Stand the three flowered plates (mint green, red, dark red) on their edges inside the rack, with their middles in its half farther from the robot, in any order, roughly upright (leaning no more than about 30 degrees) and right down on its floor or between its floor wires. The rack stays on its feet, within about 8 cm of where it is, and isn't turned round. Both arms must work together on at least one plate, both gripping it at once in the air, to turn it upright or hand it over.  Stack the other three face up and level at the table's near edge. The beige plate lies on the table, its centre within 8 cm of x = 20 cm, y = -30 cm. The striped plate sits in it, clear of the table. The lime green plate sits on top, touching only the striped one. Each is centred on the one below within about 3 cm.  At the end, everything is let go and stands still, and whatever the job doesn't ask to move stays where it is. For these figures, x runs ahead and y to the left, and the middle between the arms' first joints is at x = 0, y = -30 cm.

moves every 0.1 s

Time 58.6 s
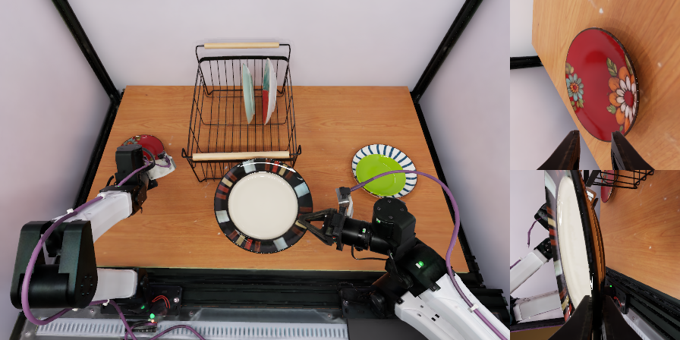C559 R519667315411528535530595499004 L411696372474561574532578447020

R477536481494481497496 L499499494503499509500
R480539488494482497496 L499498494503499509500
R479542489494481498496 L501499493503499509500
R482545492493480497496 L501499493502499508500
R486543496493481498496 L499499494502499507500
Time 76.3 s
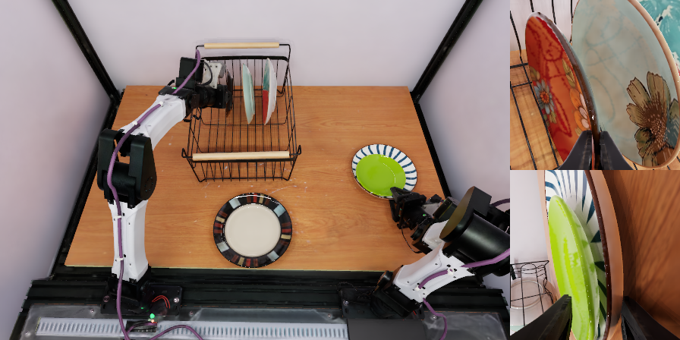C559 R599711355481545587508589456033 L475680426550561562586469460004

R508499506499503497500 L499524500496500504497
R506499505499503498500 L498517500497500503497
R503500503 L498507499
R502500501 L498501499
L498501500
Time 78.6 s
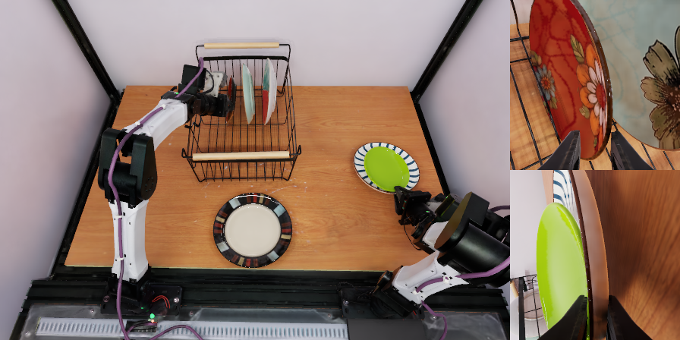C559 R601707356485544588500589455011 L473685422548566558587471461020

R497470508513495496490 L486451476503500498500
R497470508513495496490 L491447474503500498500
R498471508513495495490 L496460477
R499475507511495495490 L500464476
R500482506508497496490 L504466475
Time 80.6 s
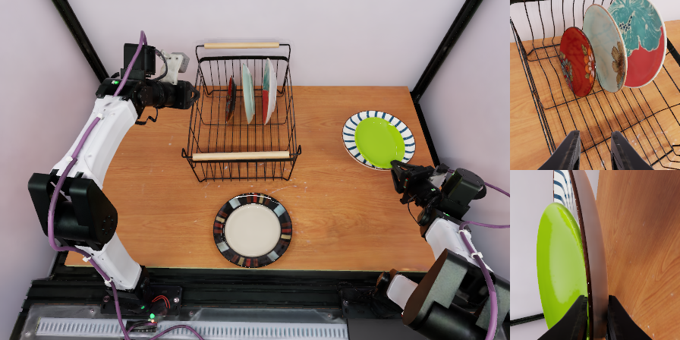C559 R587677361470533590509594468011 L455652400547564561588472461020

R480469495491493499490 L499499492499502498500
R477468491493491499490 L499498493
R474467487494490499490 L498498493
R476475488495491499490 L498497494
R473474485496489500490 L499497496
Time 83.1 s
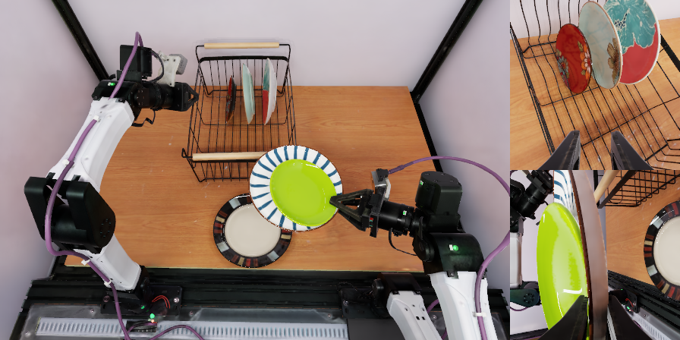C559 R535652319412528539527596493011 L455651398549563560587470460020

R473534480493486499490
R477532485493489498490
R478536489494491497490
R479538493494492496490
R481537497495494495490
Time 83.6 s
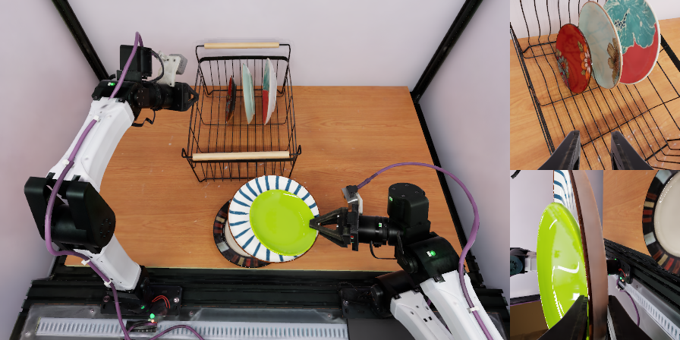C559 R525663311406528519528596495011 L455651398549563560587470460020

R480540500496495494490
R479541505497495494490
R485533508498498494490
R485534513498499494490
R485532518501500494490
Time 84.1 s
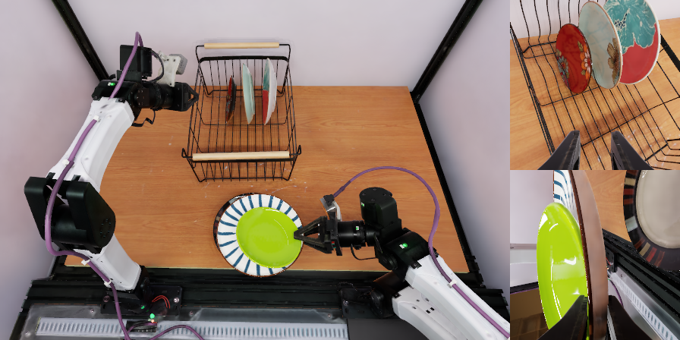C559 R518677310406533508533594493011 L455651398549563560587470460020

R484535523502501494490
R485537526502501493490
R488536530503503492490
R491530530505504493490
R493521525508502495490
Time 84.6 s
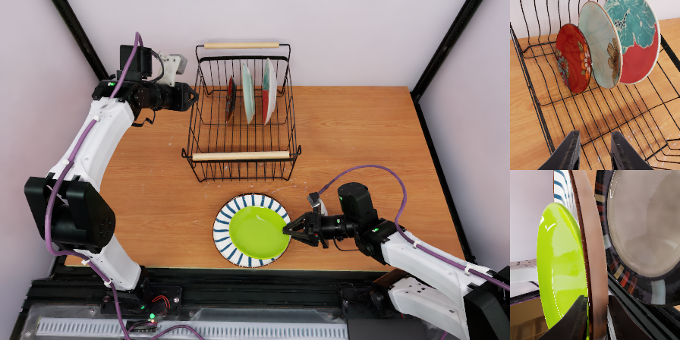C559 R513690318409540507539591488011 L455651398549563560587470460020

R495518521508502496490
R496516517507501496490
R498516515505502496490
R499516512504502496490
R500515511503502496490
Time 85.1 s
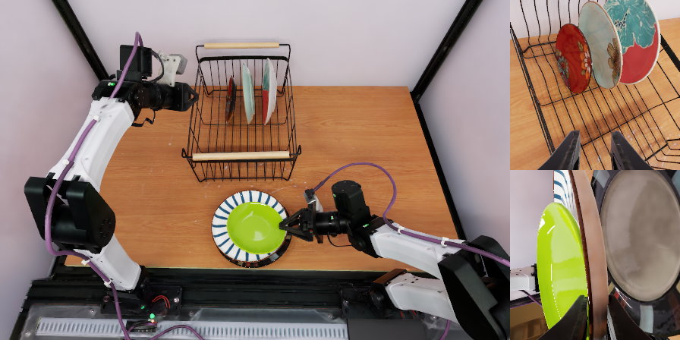C559 R511694322409540509540591492011 L455651398549563560587470460020

R501514509503502496490
R501516507502502496490
R502517506502502495490
R502518505501502495490
R503517503500502495490
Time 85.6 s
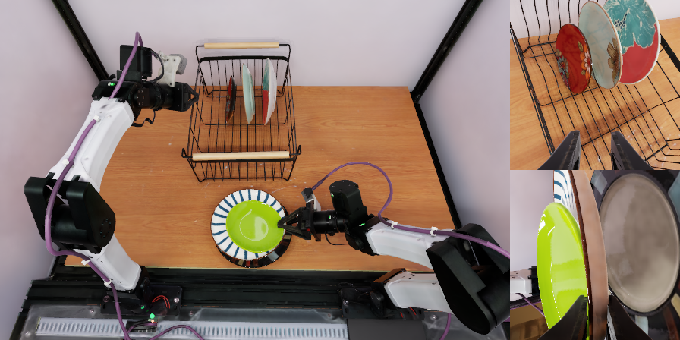C559 R511696324409540509540592494011 L455651398549563560587470460020

R503514502500502495490
R503512502500502496490
R503512502500502495490
R504512501500502495490
R504513501499502495490
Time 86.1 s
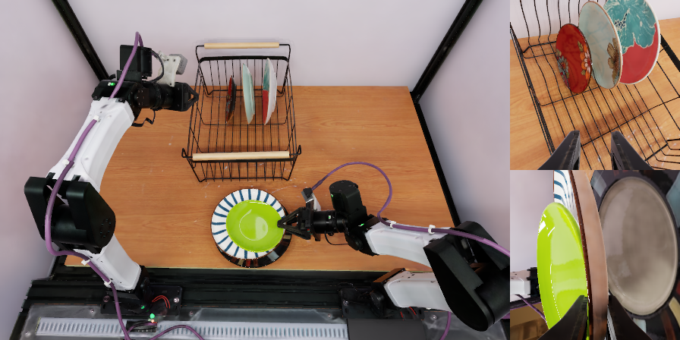C559 R511697325409540511540592495011 L455651398549563560587470460020

R504512501499502495490
R503510499499501496490
R502507498
R501504498
R501502498
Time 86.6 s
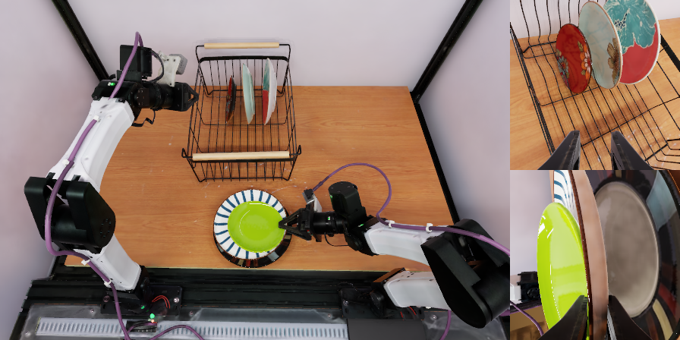C559 R512700325411544512543590495011 L455651398549563560587470460020

hold
hold
hold
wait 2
R499503500
R499508500
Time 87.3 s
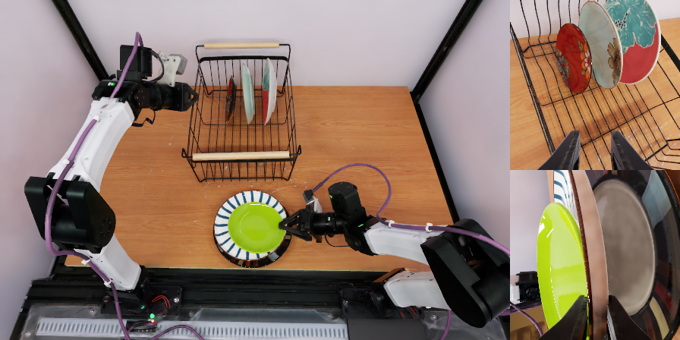C559 R512701325411545511544589493011 L455651398549563560587471460020

R499512500
R499511501
R498507502502500503490
R497502504504500504490
R497502503503500503490
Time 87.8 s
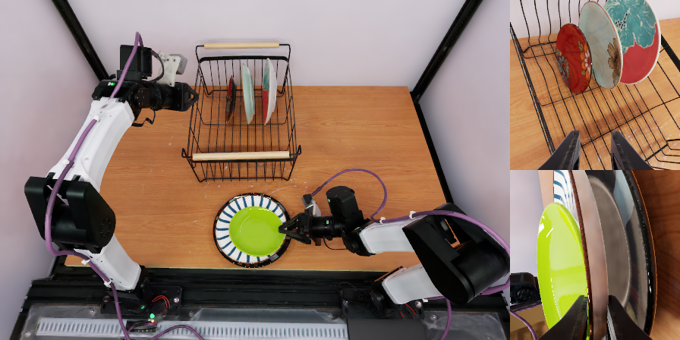C559 R512706324411545511545589493011 L455651398549563560587471460020

R498504502
R499506501
R500506500
R500505499
R501504498
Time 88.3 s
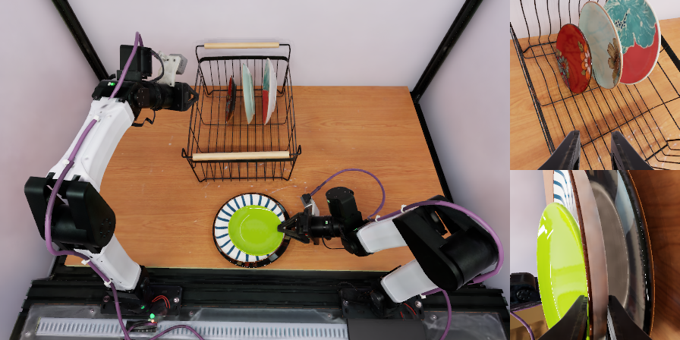C559 R511707325410543512543590495011 L455651398549563560587471460020

R501504497
R501504498
R501504497
R501503498
R502503498
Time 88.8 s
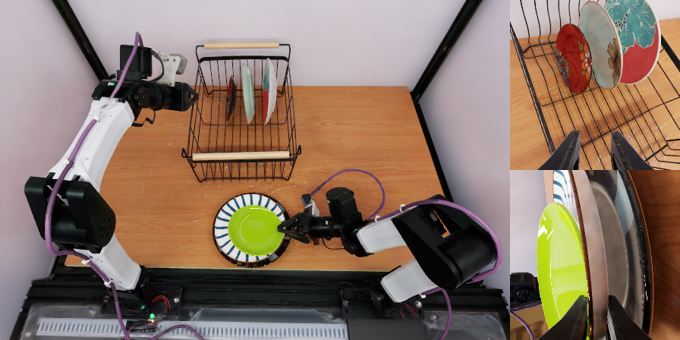C559 R511707325410543512542590495011 L455651398549563560587471460020

R501503498
R501503498
R501503498
R501503499
R501503499
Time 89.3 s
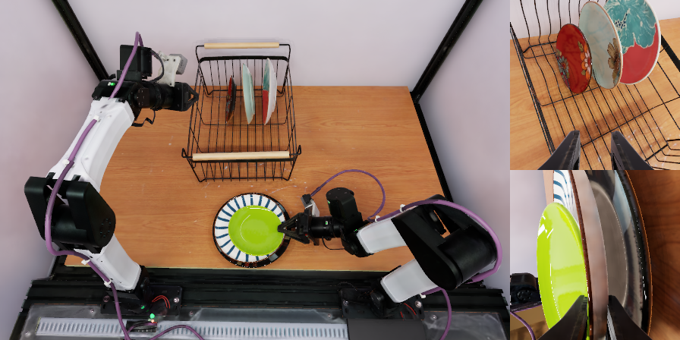C559 R512707325410543512542590494011 L455651398549563560587471460020

R501502499
R501502499
R501502499
R501502499
R501502499
R501502499
R501502499
R501502499
R501502499
R501502499
R501502499
R501502498
R500502499
R500502499500499499514
R501502499500500499510
R500501499500500500508
R501502501
hold
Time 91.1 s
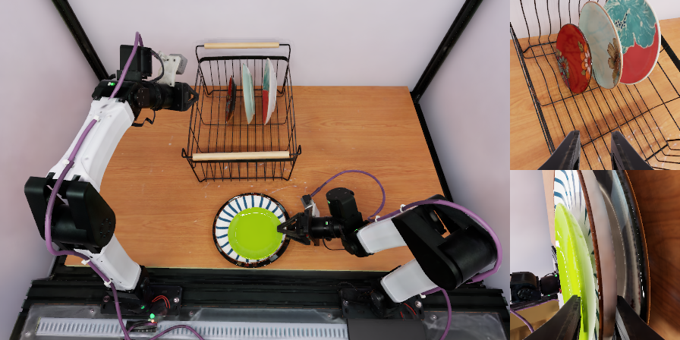C559 R512707324410543511542590494021 L455651398549563560587471460020

hold
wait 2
R500501501500500497500
R500501501500500495500
R501502501499500490500
R500502501498501485500
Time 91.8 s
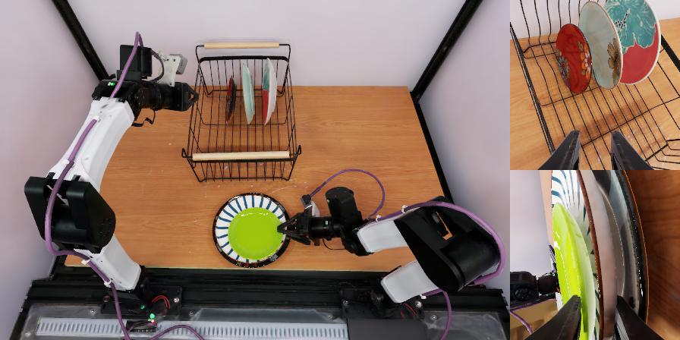C559 R512707324412546510545589493020 L455651398549563560587471460020

R500502501498501478500
R500502501498501474500
R501501502498500474500
R501499502499500476500
R503496502500500481500
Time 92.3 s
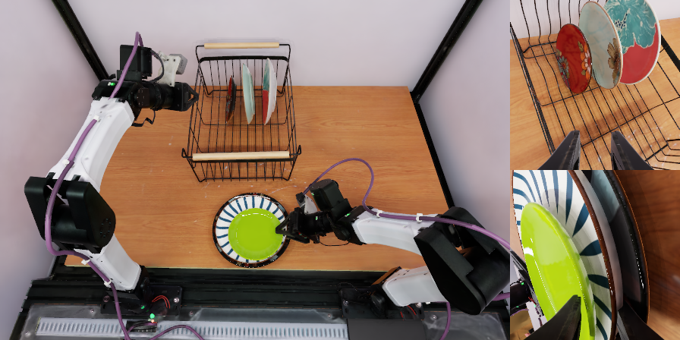C559 R512709324427568507567573489020 L455651398549563560587471460020

R505494502501500484500
R512485501502500489500
R519477500502501492500
R527467499503501495500
R531458501503500498500
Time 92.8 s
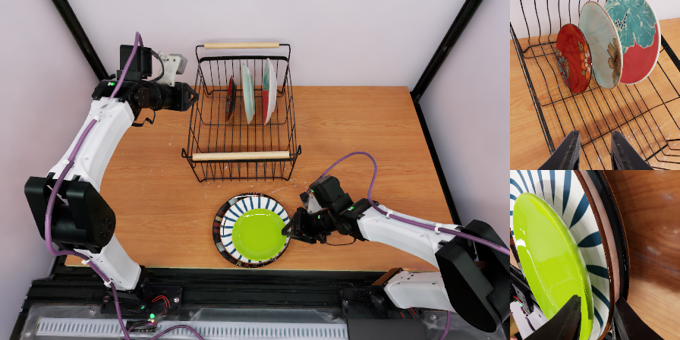C559 R517705322435576506575565488020 L455651398549563560587471460020

R531456503504500499500
R531460498502498500500
R527477490498497498500
R522487486496496497500
R512493487496496497500
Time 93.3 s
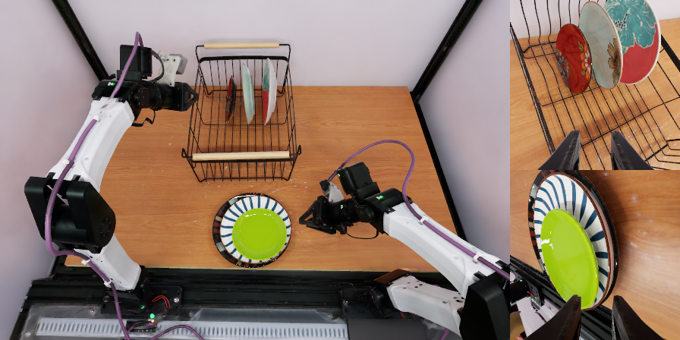C559 R527694324435575510574566489020 L455651398549563560587471460020

R506493490498496498500
R503492494
R502492497
R501491499
R501491500
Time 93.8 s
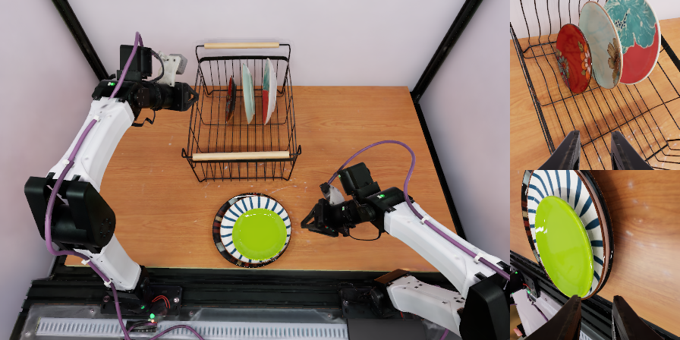C559 R528693322435576507576565490020 L455651398549563560587471460020

R501492500
R501496499
hold
hold
hold
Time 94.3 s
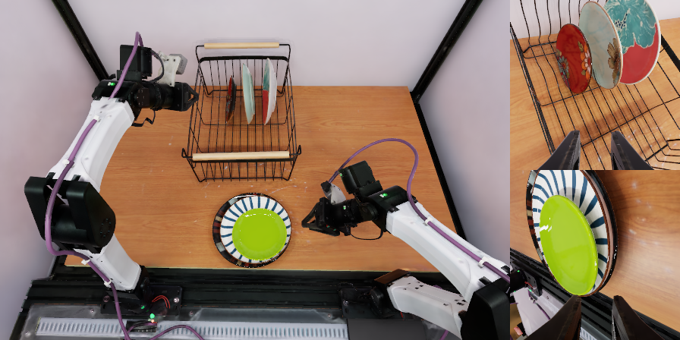C559 R528692322435576507576565491020 L455651398549563560587471460020

hold
hold
hold
hold
hold
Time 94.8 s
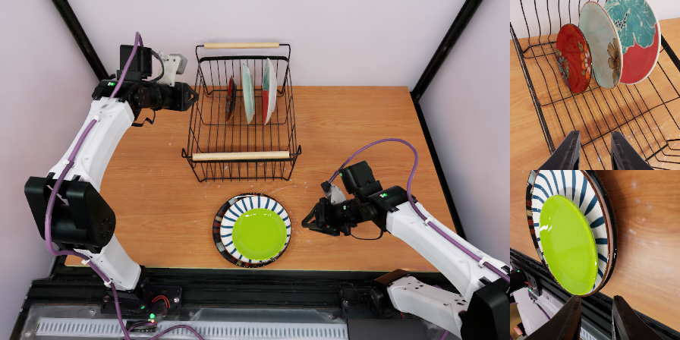C559 R528692322435576507576565491020 L455651398549563560587471460020

hold
hold
hold
hold
hold
